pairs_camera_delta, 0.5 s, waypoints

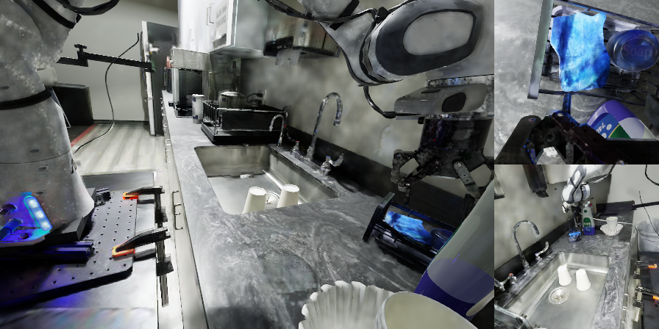R 337 78 358, 7 95 32, 82 13 -56, 74. Camera 299, 11 -92 -39

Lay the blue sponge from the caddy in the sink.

position x=-5 y=+45 z=+28 rotation rx=+6.8 ry=+0.4 rz=+8.9 grip=+6
